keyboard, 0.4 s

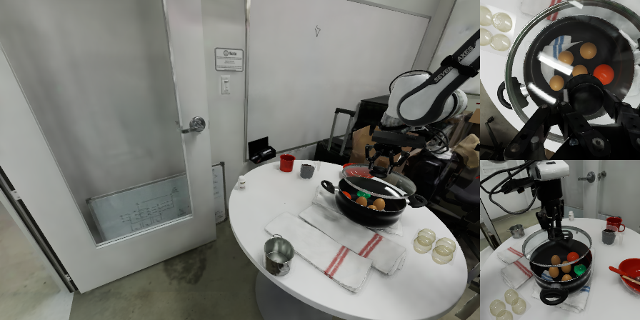R 544 369 649, 2 100 -1, -82 3 57, 46. Camera 582, 0 45 89, 100 -1 0

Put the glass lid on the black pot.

> f19 x41
